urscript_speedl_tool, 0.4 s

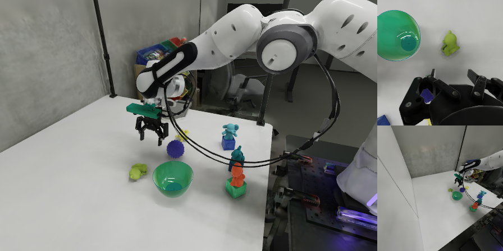R -164 535 704, -13 96 -26, -91 -1 42, 88. Camera 641, 0 53 85, 100 0 0

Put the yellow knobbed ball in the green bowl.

speedl(in_tool([-0.099, -0.027, -0.054, 0.01, -0.12, -0.02]), a=5)
rq_move(0)
